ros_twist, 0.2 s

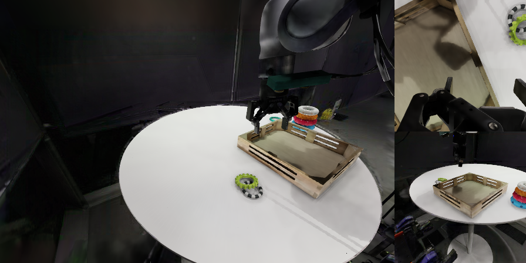R 544 145 128, -17 2 -98, 38 92 -5, 88. Camera 283 553 379, 77 -41 -49, -49 -87 -4

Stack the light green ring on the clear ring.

twist: {linear: {x: -0.046, y: 0.234, z: -0.100}, angular: {x: 0.09, y: 0.09, z: 0.52}}
gripper: {position: 0.087}
